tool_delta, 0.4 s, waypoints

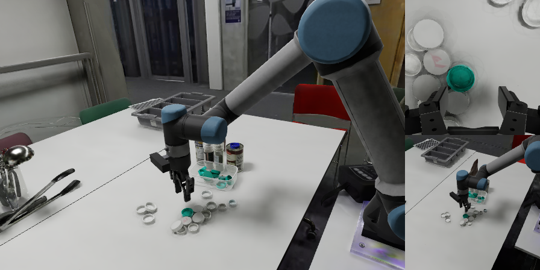R -100 535 728, 0 100 0, -55 0 83, 52. Camera 617, -3 41 91, 100 6 0

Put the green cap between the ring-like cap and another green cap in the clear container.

R499500512500500500464
